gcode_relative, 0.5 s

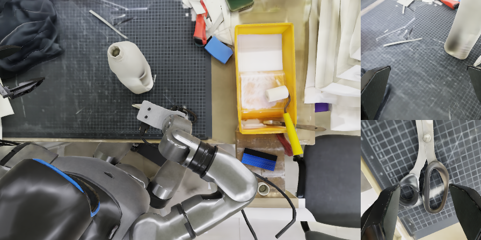R 206 -43 42, 3 21 -98, 99 14 6, 49. L 156 276 206, 74 -29 -61, -35 -94 2, 82. Camera 230 -93 698, -2 5 -100, 50 -86 -5

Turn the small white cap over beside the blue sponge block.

T1 G91 G1 X-13.9 Y-128.1 Z21.2 A-16.0 B0.3 C-9.7 S50.4
